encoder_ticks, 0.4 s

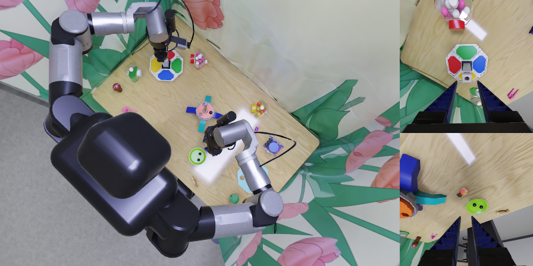R joints -58 -53 64 -108 -83 78 9, 244 -110 91, -21 16 -96, -58 -82 0, 27. L joints -68 66 -69 -83 85 75 104, 412 306 120, 1 -1 -100, -76 -65 0, 51. Camera 157 -153 1235, 9 8 -99, 68 -73 0
1387,1447,2778,818,1102,2936,2155,27,1272,2800,1261,1106,3011,2903,3236,51

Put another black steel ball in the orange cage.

1412,1436,2800,788,1133,2921,2134,29,1272,2800,1261,1106,3011,2903,3236,53
